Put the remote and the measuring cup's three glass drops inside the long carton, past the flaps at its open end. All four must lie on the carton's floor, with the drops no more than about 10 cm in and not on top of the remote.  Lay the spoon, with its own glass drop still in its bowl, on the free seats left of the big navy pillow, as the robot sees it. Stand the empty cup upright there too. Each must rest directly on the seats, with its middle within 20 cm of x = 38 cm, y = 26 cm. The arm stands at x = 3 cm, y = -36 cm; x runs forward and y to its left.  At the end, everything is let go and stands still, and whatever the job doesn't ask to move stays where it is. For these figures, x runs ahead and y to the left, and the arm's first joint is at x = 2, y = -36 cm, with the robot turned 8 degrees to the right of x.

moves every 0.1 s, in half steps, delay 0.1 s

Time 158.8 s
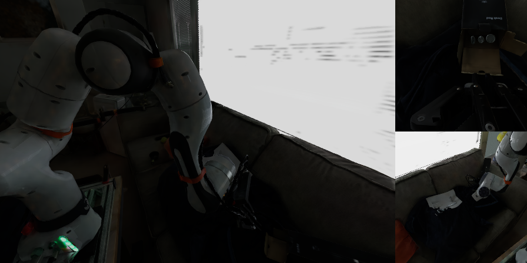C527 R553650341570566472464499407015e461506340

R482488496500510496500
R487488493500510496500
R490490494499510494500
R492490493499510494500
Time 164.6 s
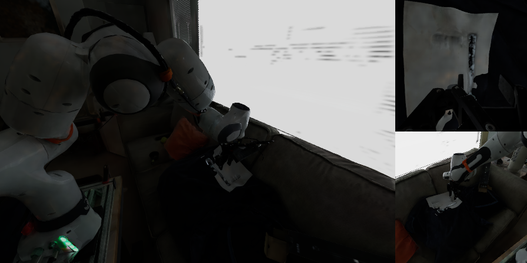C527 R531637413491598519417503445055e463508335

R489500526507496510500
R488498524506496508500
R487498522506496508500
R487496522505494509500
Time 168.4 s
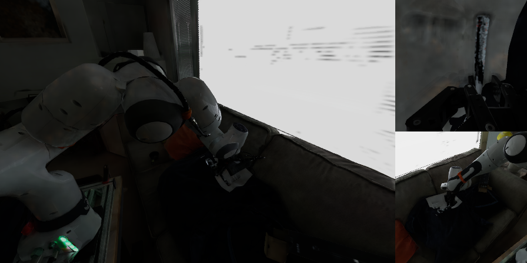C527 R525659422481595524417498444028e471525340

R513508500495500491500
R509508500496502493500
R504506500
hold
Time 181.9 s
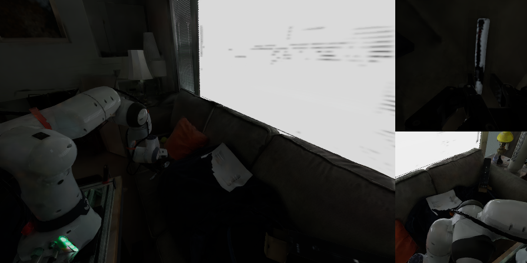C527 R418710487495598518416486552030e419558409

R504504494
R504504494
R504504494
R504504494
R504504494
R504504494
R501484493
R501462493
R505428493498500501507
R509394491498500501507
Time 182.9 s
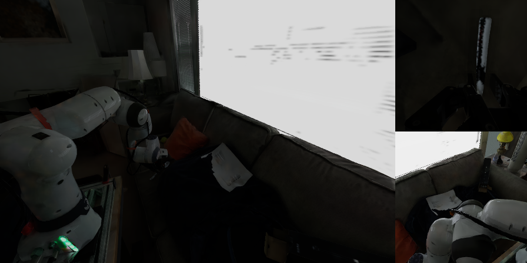C527 R419710487495598518416486552031e419556409

R515358486498500501521
R520334478496498502516
R523322470496498502530
R510360463495498503521
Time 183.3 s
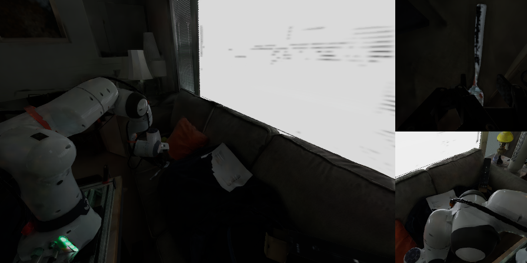C527 R423696489496598520416486552052e421545408

R510362457493498504514
R496402457493498504505
R488432463493498504500
R484456468495498503500
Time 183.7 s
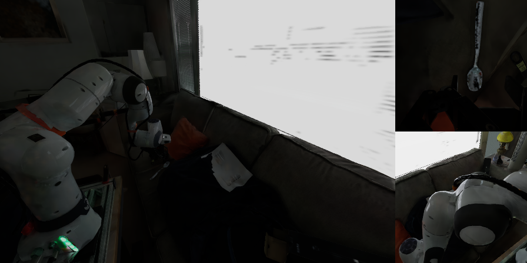C527 R428681488496598519416487553070e424531404

R480470474
R480474479
R483474484
R487474488
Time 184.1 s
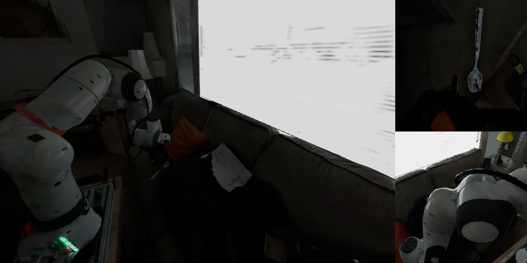C527 R426679485496598518416487552070e424528403

R493478490
R499488494
R502496495
R502504499
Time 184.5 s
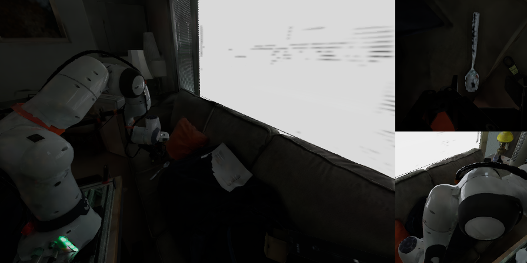C527 R425675484495598517416487552070e423525402

R501506502
R500506504
R500506504
R500506504
R500506504
R500506504
R500506504
R500506504
R501504506
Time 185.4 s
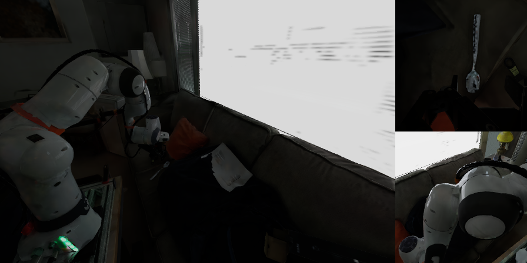C527 R425676483495599516416487552070e424524402

R502502508
R502502508
R500502504
hold
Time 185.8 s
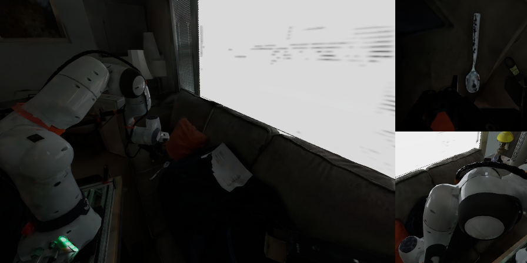C527 R425676484495598517416487552070e424525402

hold
hold
hold
hold
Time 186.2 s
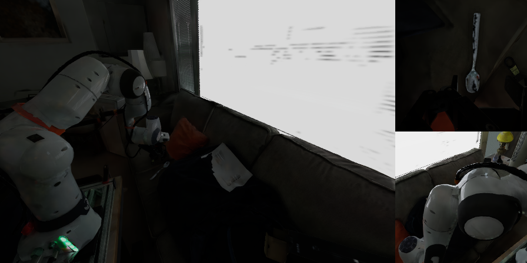C527 R425676484495598517416487552070e424525402

hold
hold
hold
hold
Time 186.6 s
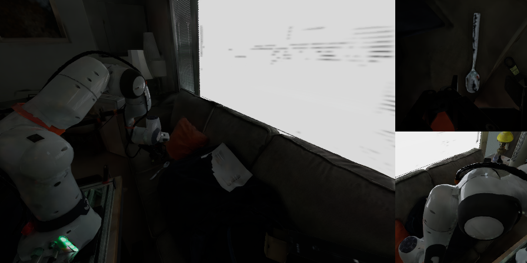C527 R425676484495598517416487552070e424525402

hold
hold
hold
hold
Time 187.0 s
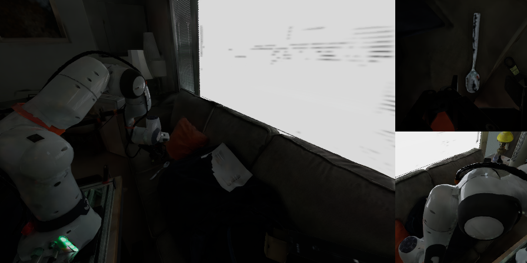C527 R425676484495598517416487552070e424525402

done
